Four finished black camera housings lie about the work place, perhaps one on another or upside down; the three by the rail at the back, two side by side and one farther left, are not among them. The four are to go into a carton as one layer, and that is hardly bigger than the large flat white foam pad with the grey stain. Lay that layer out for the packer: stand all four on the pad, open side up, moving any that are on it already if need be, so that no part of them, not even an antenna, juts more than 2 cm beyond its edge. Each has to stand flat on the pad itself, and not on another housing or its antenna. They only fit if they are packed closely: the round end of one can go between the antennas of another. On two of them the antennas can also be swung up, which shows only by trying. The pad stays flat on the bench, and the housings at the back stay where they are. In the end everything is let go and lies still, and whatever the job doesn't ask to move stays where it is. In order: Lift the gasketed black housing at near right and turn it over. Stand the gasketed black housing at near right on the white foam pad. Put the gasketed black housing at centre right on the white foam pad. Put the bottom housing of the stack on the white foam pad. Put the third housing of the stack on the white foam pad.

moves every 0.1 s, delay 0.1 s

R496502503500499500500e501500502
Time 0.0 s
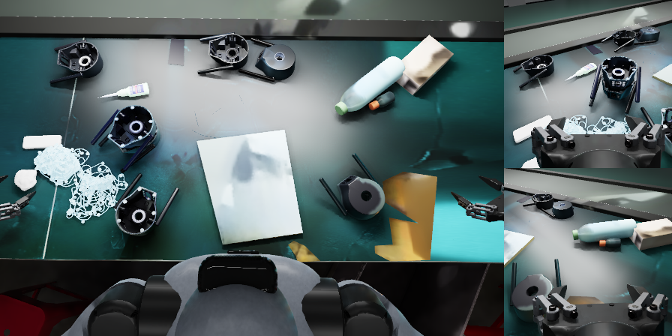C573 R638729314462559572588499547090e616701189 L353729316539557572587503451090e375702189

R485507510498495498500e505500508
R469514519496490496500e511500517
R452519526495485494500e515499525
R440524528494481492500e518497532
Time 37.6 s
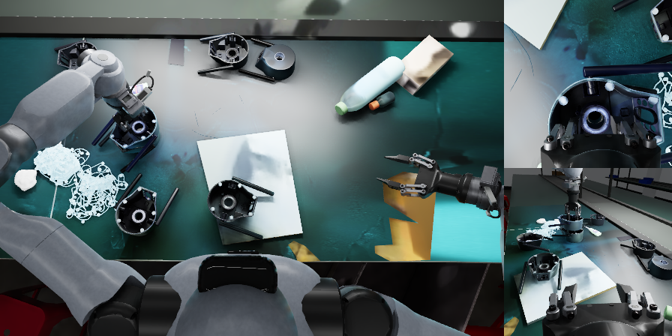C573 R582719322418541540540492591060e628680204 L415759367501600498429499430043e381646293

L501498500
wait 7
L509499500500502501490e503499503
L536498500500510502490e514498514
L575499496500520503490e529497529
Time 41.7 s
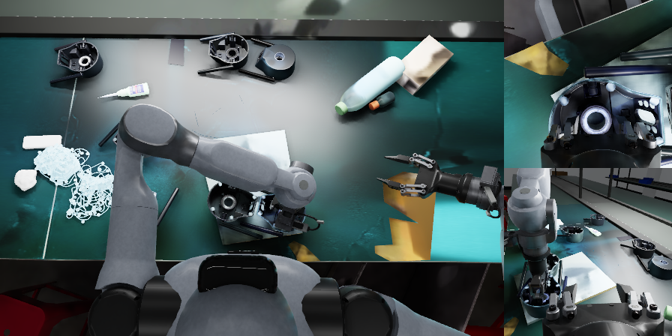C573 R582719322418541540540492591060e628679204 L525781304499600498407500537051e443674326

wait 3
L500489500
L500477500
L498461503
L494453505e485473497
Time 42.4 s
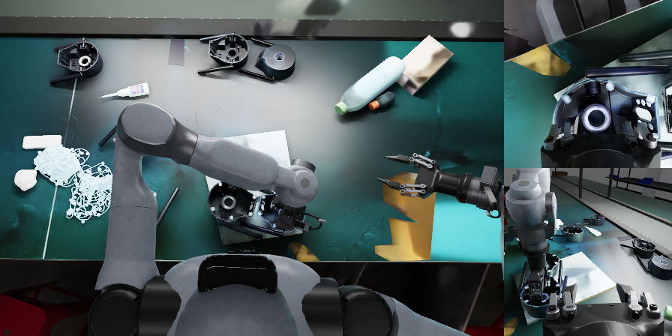C573 R582719322418541540540492591060e628679204 L525775304499600498407500537052e442671326

L487456510
L481464513
L486481508
L496493503e496487497
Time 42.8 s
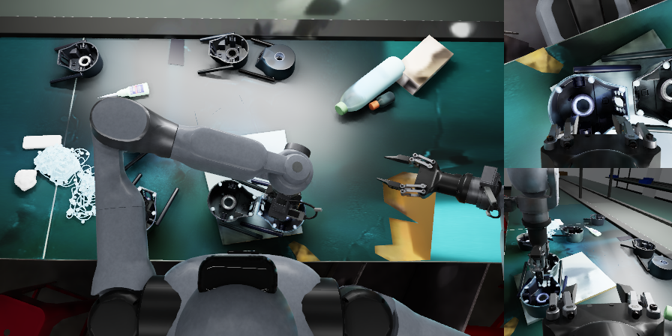C573 R582719322418541540540492591060e628679204 L520760308499600498407500537052e434662324

L499499498e502491499
hold
hold
hold
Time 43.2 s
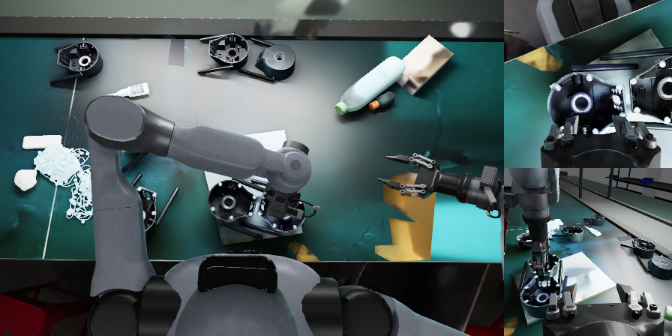C573 R582719322418541540540492591060e628679204 L519759308499600498407500537052e432659323

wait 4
L494501514500497501500e494499499
L473504549500488502500e476495495
L440506594501476502500e451490487
L399505626502466502500e431488478
L427503582502477502500e455492484
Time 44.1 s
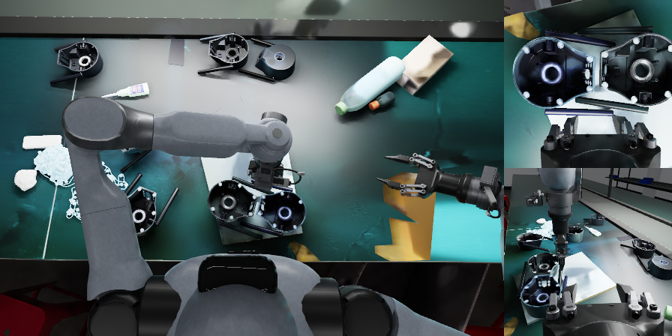C573 R582719322418541540540492591060e628679204 L503761332498600498402498517052e421657320

L403501579502474501500e453494478
L359499585501467499500e438494465
L381499569502472501500e451497471
L382498544501475500500e459499470
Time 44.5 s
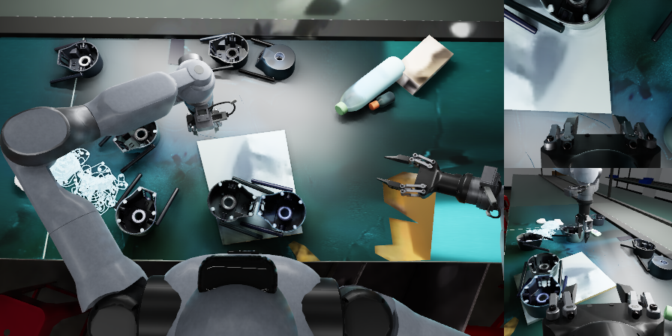C573 R582719322418541540540492591060e628679204 L459762366497600499403497478052e398654310

L365499530501474497500e455501463
L386499524502477500500e464502469
L418501506501484500500e477503478
L446499501500490498500e484502484
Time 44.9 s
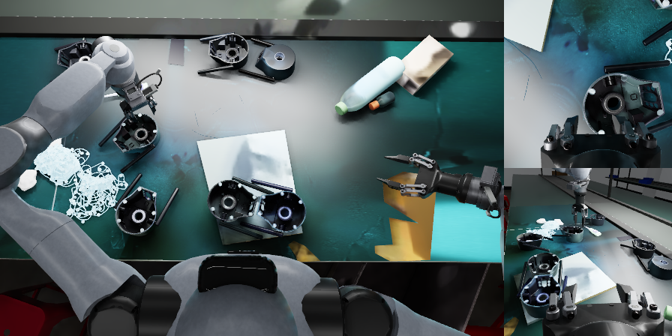C573 R582719322418541540540492591060e628679204 L417761376499600499413499451052e383655299

L454500500500491500500e488502487
L489500501
L501499502
hold
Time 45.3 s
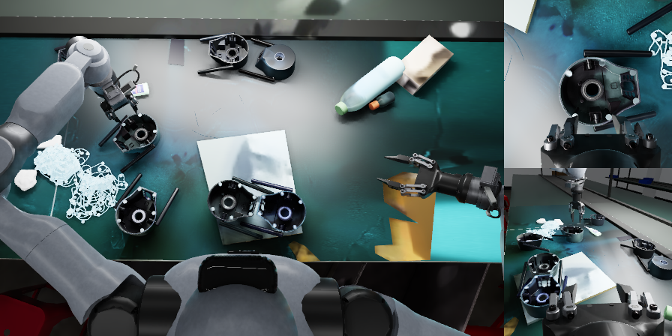C573 R582719322418541540540491591060e628679204 L404761376500600499418499443052e380655295

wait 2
L505507494
L510515487
L513522482
L512525481
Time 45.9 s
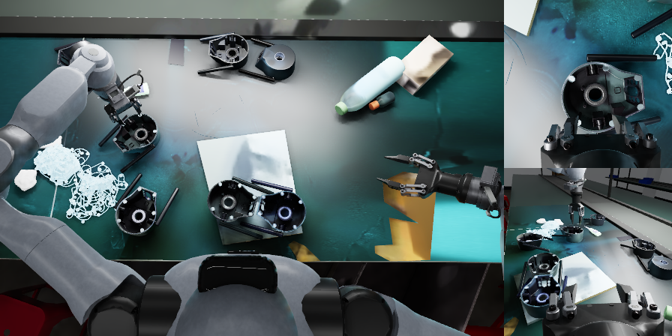C573 R581719322418541540540491591060e628679204 L407764375500600500418500443052e379655295

L507517486
L503516493
L499518499
L498520498
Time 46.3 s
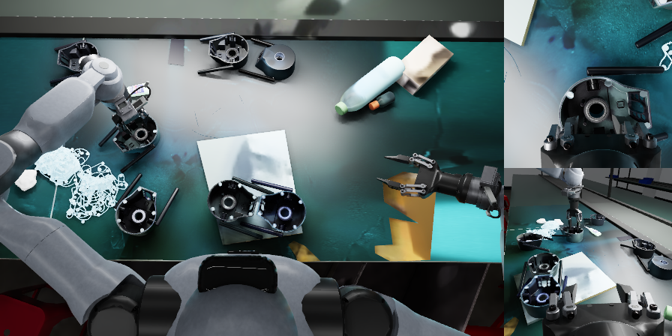C573 R581719322418541540540491591060e628679204 L410771371501600500417500444052e378657294

L498514498
L499511499
L499510499
L499510499
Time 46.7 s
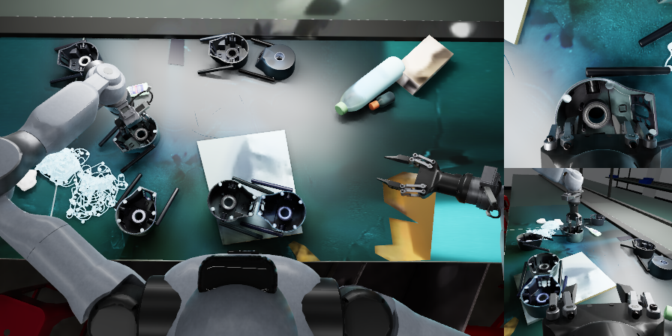C573 R581719322418541540540491591060e628679204 L410777370501600499417500444052e379660296

L498509499
L498508499
L498507499
L499507499
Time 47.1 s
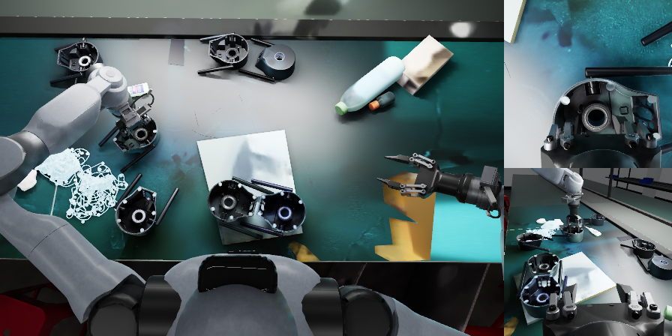C573 R581719322418541540540491591060e628679204 L410779370501600499417500444052e379661297

L499506499
L498504499499500500460
L498503499500500500460
L499502500500500500460
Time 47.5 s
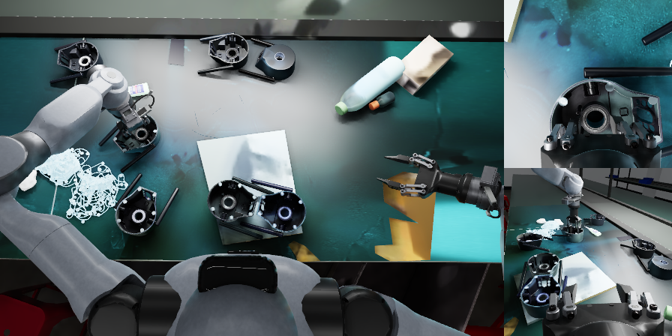C573 R581719322418541540540491591060e628679204 L410781370501600499417500444042e380661297

L499502499500500500460
L499502499500500500460
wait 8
L500488499
L500474499
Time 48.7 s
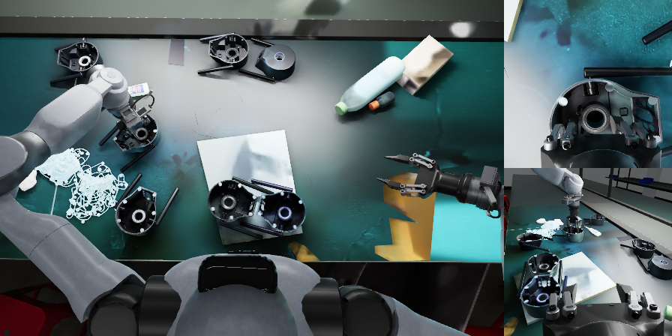C573 R581719322418541540540491591060e628679204 L410781370501600499417500444042e380661297

L506457500500497500490
L514448500501493500490
L526459500502489500490
L532474497501487500490
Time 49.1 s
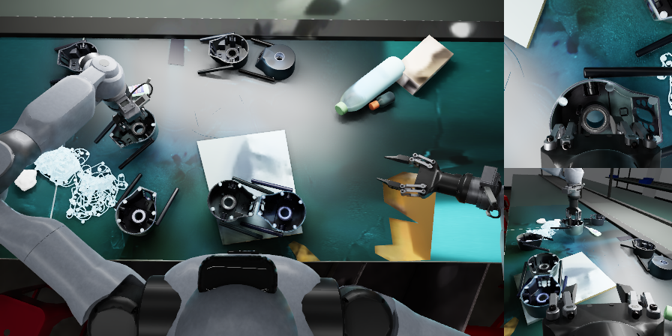C573 R581719322418541540540491591060e628679204 L413765369500600499422499437042e379655294

L526487494500490500490
L528491496500489500490
L533495495500485500490
L527497496500491500490
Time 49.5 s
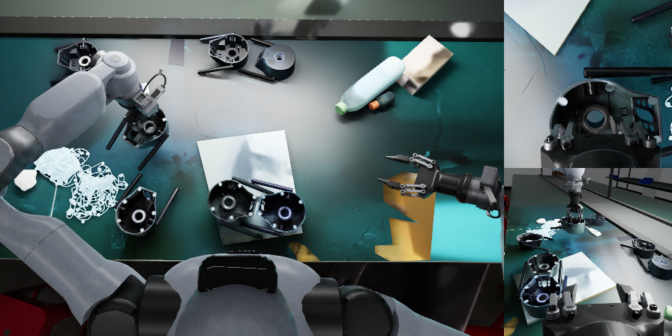C573 R581719322418541540540491591060e628679204 L424761367500600499437499423042e381652295

L526498495500490500490
L531499494501484500490
L527499494500491499490
L526499494500491499490
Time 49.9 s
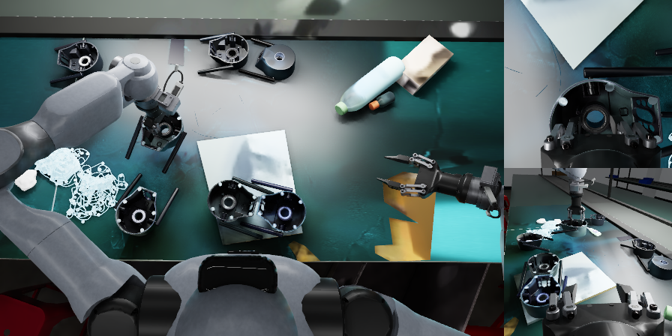C573 R581719322418541540540491591060e628679204 L435760365501600499452500413042e385651298

L530499494500485500490e514494511
L527499495500490500490e513494509
L525499496500490501490
L530499495501485500490
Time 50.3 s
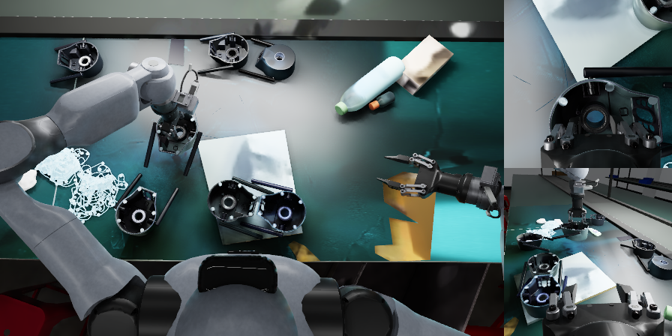C573 R581719322418541540540491591060e628679204 L445760363501600499468499405042e389649302

L527499495501491499490
L526499494500490500490
L530499494500485500490e521490512
L528498495500491499490e523482509
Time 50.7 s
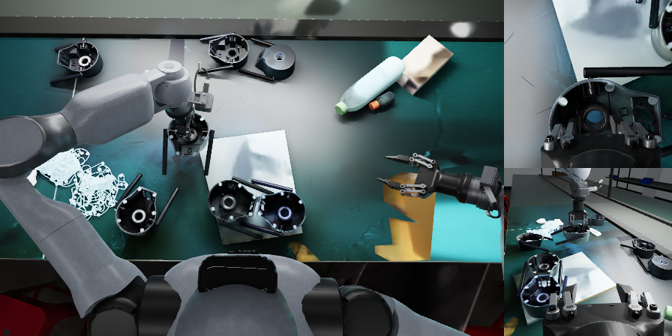C573 R581719322418541540540491591060e628679204 L456760360501600499487500401042e394649305

L518498497500492501490
L516499498500489501490
L515498499501491502490e543462503
L510498500501493502490e535472501
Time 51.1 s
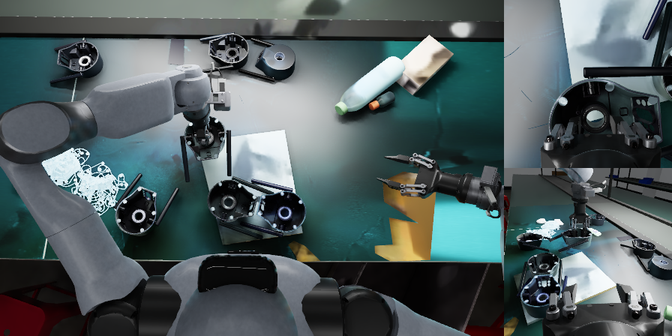C573 R581719322418541540540491591060e628679204 L467760358503600499501499400042e406639308

L507499499501494502490
L507499499501495501490
L507499498500496501490e519488500
L506499499e520487499
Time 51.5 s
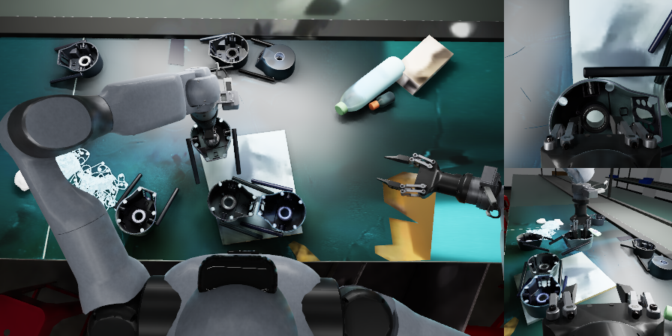C573 R581719322418541540540491591060e628679204 L471760357502600500510499401042e416632308

L504499501501498501490
L504498502501496500490
L506498499500496500490e519488498
L507499499e525485497
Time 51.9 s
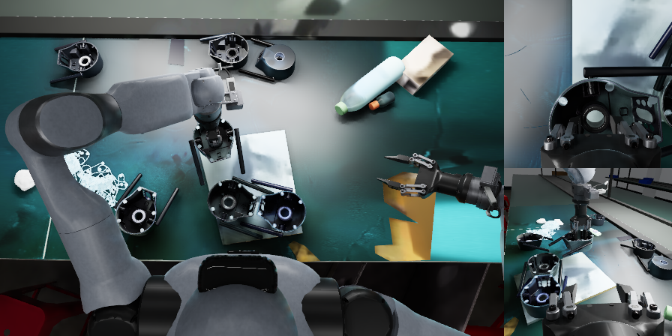C573 R581719322418541540540491591060e628679204 L473760356502600499515499401042e421629308

L500498503
L497499503
L499498502
hold
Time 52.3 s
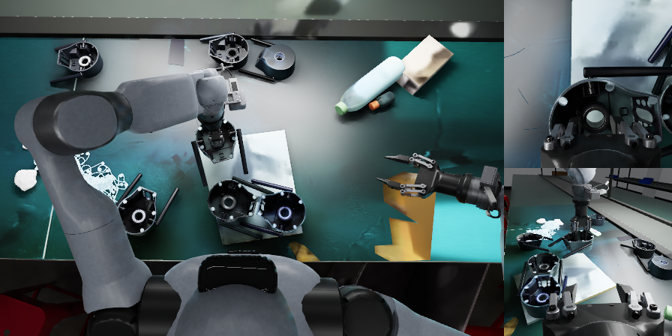C573 R581719322418541540540491591060e628679204 L474760356501600500516499401042e427626308

hold
hold
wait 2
L500510500
L500519501499499500490
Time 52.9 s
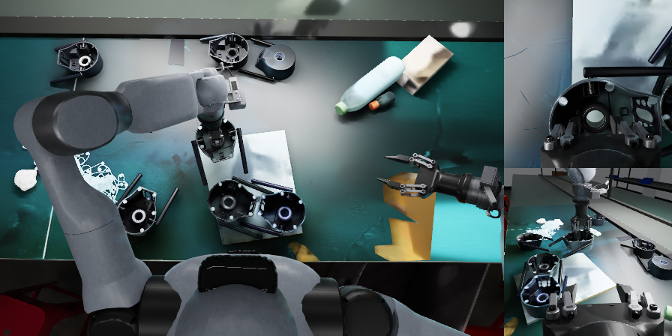C573 R581719322418541540540491591060e628679204 L474760357501600500516500401042e427626308

L500528498e516510510
L500529499e519509510
L497528500
L498527499
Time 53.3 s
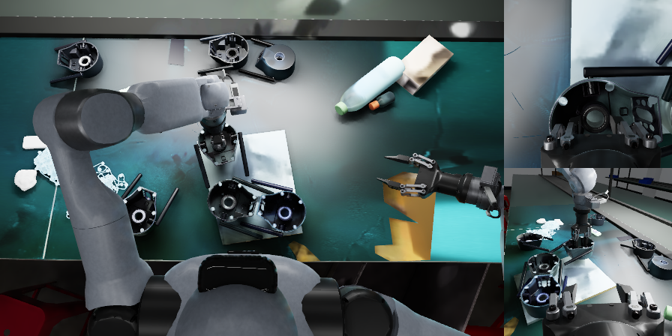C573 R581719322418541540540491591060e628679204 L475770357501600499516499401042e431630311

L500522498
L500518498
L500512500
L500508499
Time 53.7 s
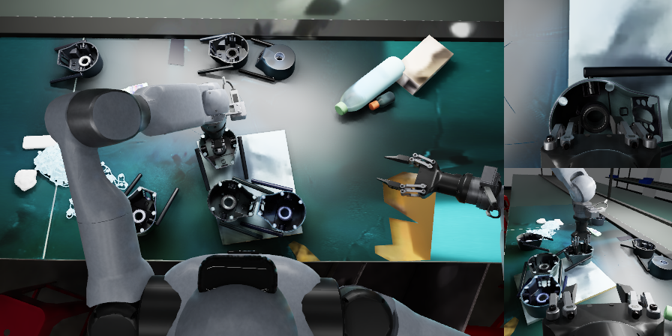C573 R581719322418541540540491591060e628679204 L474778357501600499516499401042e433634314

L500504499500500500514e505500501
L500502500500500500511e505498500
L500501499500500500509
hold
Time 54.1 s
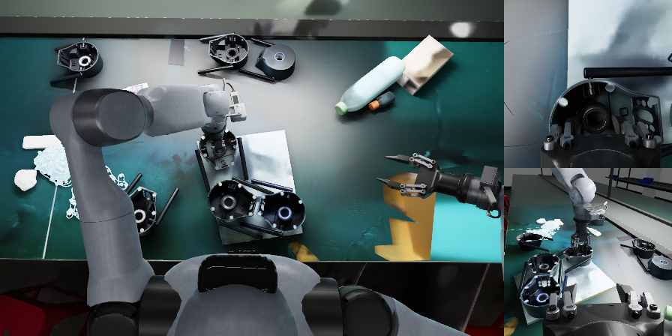C573 R581719322418541540540491591060e628679204 L474779357501600499516499401051e434635315

hold
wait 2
L500489499
L500477500
L497461500
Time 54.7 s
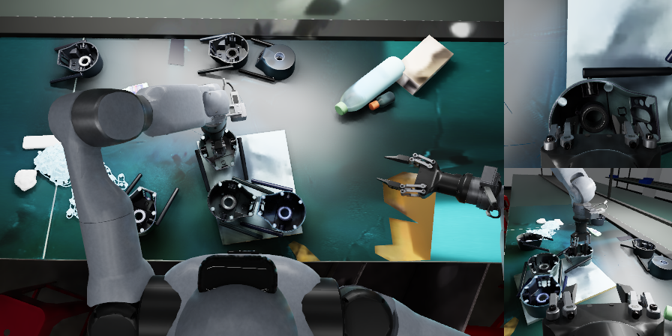C573 R581719322418541540540491591060e628679204 L474777357501600499516499401052e433633313

L495453496
L489457491
L485464486
L489481488e497481483
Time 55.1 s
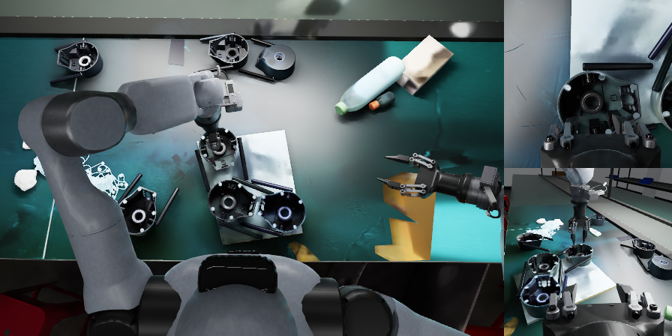C573 R581719322418541540540491591060e628679204 L471760355502600499516499401052e430622306

L495494495e504491493
L498501498
hold
hold
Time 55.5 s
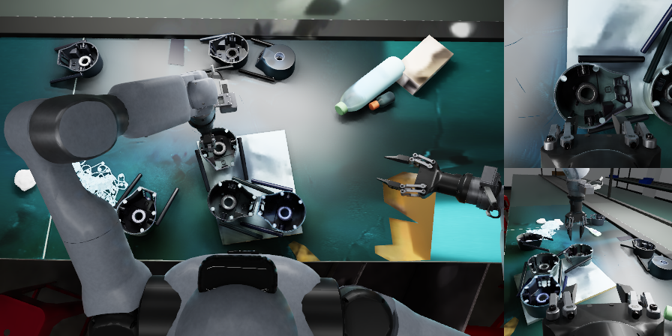C573 R581719322418541540540491591060e628679204 L469757353501600499517499401052e429618302

hold
L489502492500502499500
L478503485500504497500
L470504479500505496500
L469504478500505495500
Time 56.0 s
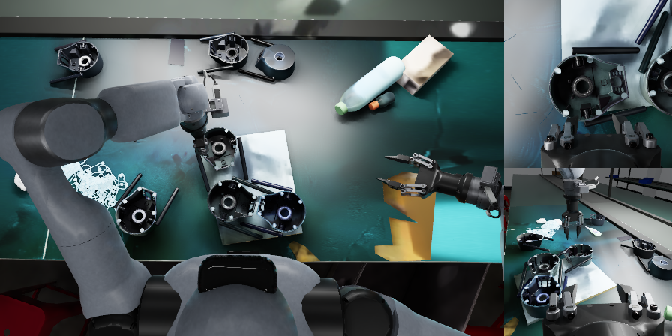C573 R581719322418541540540491591060e628679204 L464758349504600500512499401052e424617299

L469504476499505495500
L469504477499505496500e474496482
L470504477499505496500e475497482
L469504477499505496500
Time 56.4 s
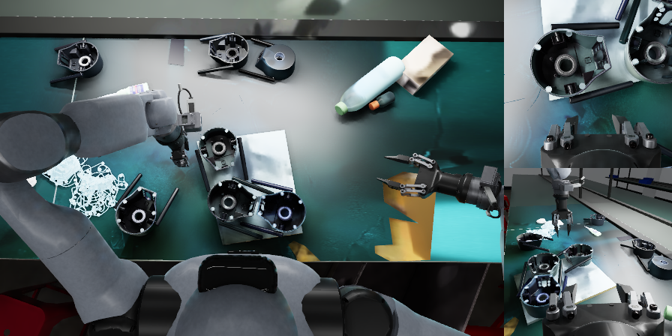C573 R581719322418541540540491591060e628679204 L451759341511599499503498400052e412616293

L480503485499502497500
L481503485500502497500
L476503483500505496500
L469505478499505495500
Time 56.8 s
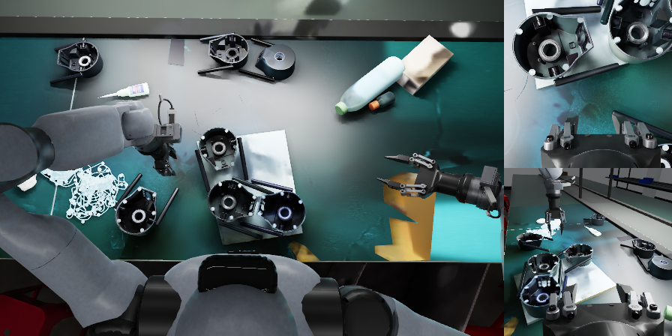C573 R581719322418541540540491591060e628679204 L442761334515599498497498400052e403615287

L481503486500502497500
L481503486500502497500
L476503483500505496500
L468505478499504496500
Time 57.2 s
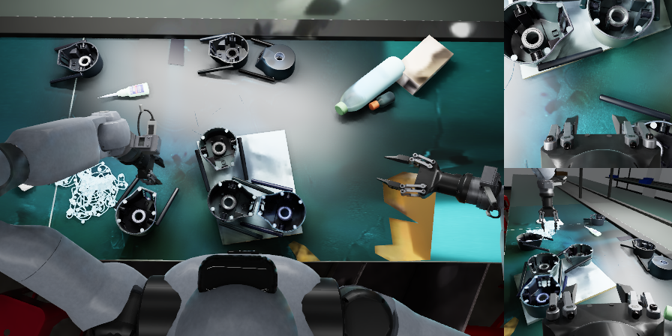C573 R581719322418541540540491591060e628679204 L432762328520598496490498401052e395616280

L481502486500502497500
L481502486500503497500
L476503483500505496500
L468505479499504495500
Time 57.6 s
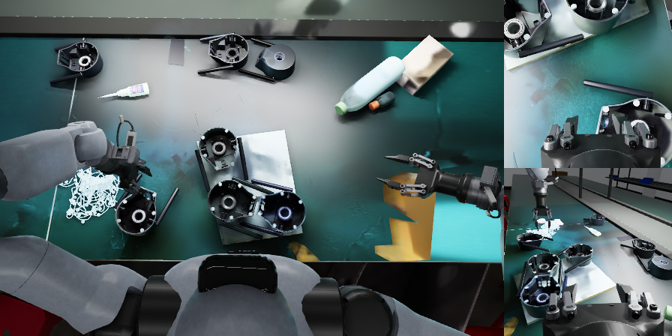C573 R581719322418541540540491591060e628679204 L423763321525597494483499401052e389618273

L479503488500502497500
L479503489501502498500
L477502486501504497500
L475504484500503496500
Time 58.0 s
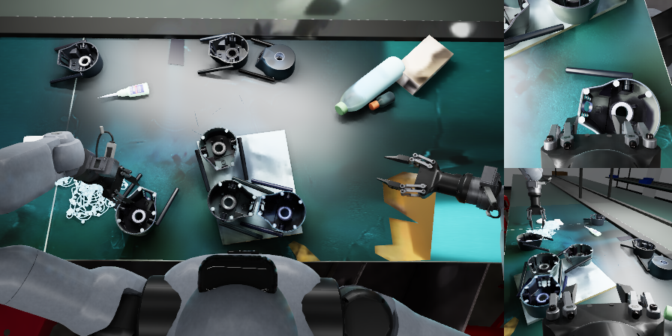C573 R581719322418541540540491591060e628679204 L414764315529595493477499403052e383620267

L479503488500503497500e487508486
L482502490500502498500
L486501493500501498500
L488502495500501499500
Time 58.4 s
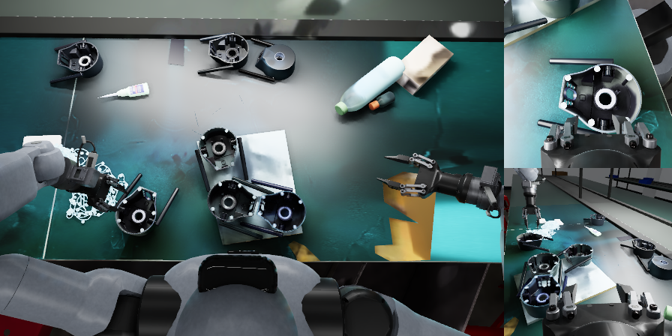C573 R581719322418541540540491591060e628679204 L406765310533594491473500404052e379622262

L490502496500501499500
L493501496
L493501497500501499500
L494501497
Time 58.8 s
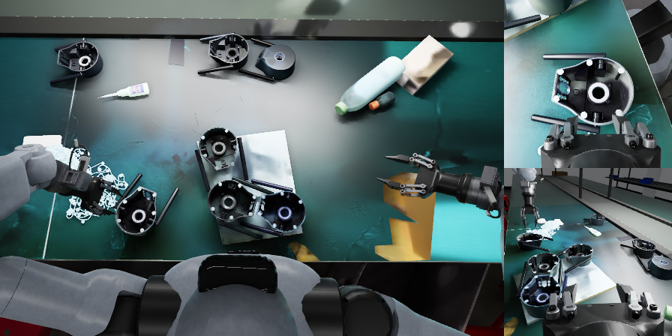C573 R581719322418541540540491591060e628679204 L403766308534593490472500404052e378623261

L493501497
L494501497500501499500
L496501499e493507492
L497501500e494506493
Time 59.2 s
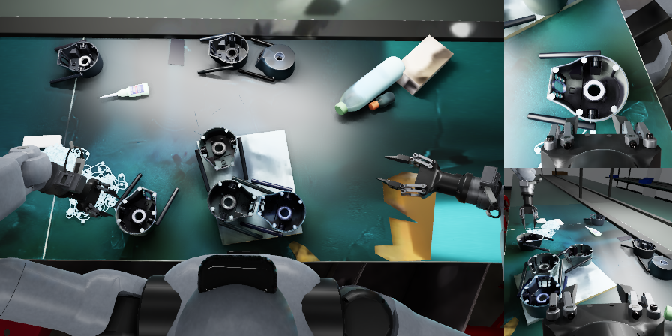C573 R581719322418541540540491591060e628679204 L401766306535593489470500405052e377623260

L499500502
hold
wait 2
L510504498
L520508495
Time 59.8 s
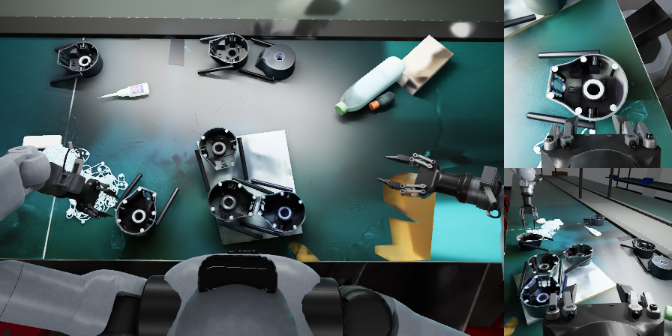C573 R581719322418541540540491591060e628679204 L400766306535593489470500404052e375625258

L529512492
L529514491500501500500
L520509493
L513511495
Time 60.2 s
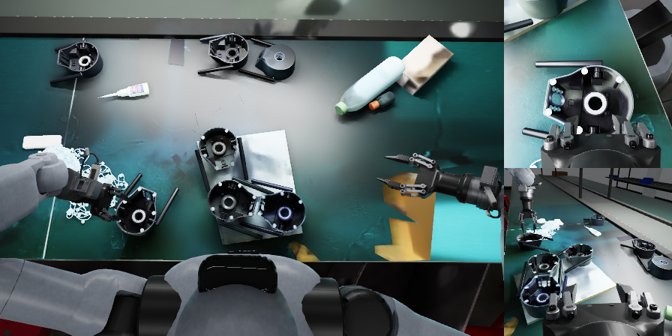C573 R581719322418541540540491591060e628679204 L409771304535593490470501404052e375626260

L508516498
L508516497
L507511498
L506509498
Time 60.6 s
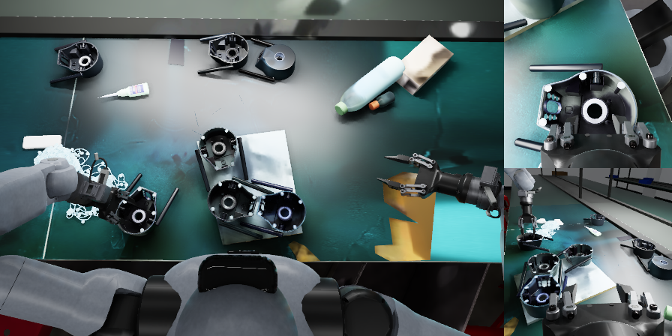C573 R581719322418541540540491591060e628679204 L412776303535593490470501405052e373630262

L505508498
L505508498
L504507499
L504506499
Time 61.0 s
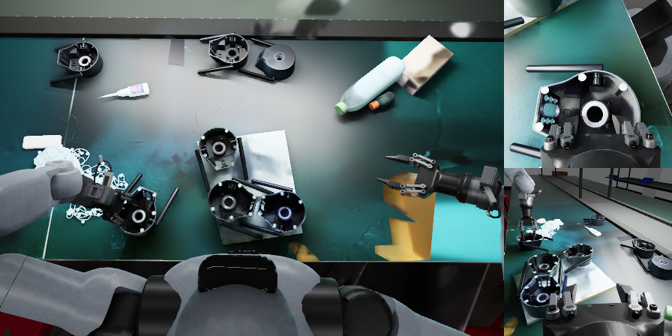C573 R581719322418541540540491591060e628679204 L413779302535593490470501405052e372632264

L503505500
L503505500
L503505500
L502503500500500500460
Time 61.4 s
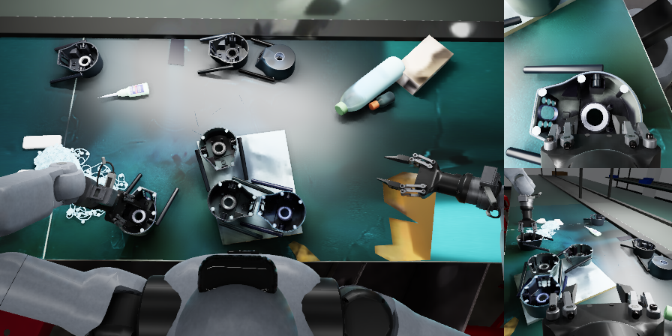C573 R581719322418541540540491591060e628679204 L414781302535593489470500405052e371634264

L501501500501500500460
L501501500501500500460
L500501500500500500460
L500501500500499500460
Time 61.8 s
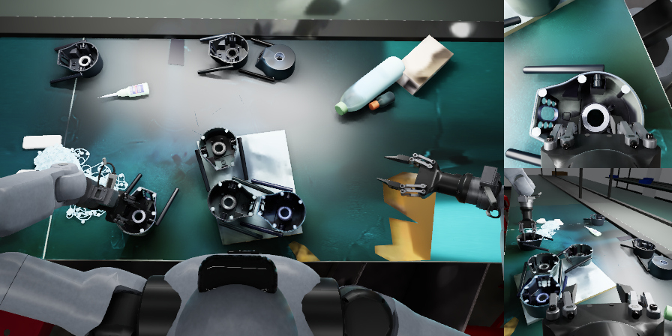C573 R581719322418541540540491591060e628679204 L414782302535593490470501405042e371634264

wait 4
L500487500
L500474500
L507460504
L514453506500499499490
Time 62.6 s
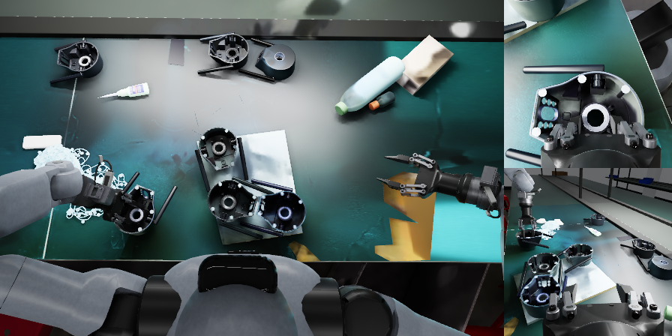C573 R581719322418541540540491591060e628679204 L414775302535593490471501404042e373629262

L523463510501498499490
L528477513501497500490
L532483512500496500490
L534489513500496500490
